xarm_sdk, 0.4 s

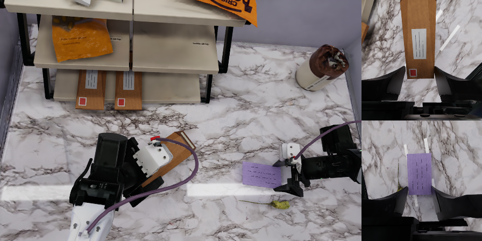R 286 -198 48, 4 71 -70, 98 -15 -9, 67. L 284 203 82, 35 -52 -78, -82 -57 0, 80. Camera 144 210 858, 35 -15 -92, -3 -99 15
right.set_servo_cartesian([286.2, -197.7, 47.9, -172.5, -45.2, 76.1])
right.set_gripper_position(549)
left.set_servo_cartesian([284.2, 203.1, 81.6, 179.6, -38.7, -55.2])
left.set_gripper_position(651)

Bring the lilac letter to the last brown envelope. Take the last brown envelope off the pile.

right.set_servo_cartesian([298.0, -189.3, 62.3, -178.0, -48.4, 82.3])
right.set_gripper_position(458)
left.set_servo_cartesian([318.2, 140.6, 64.7, 180.4, -38.0, -90.5])
left.set_gripper_position(546)
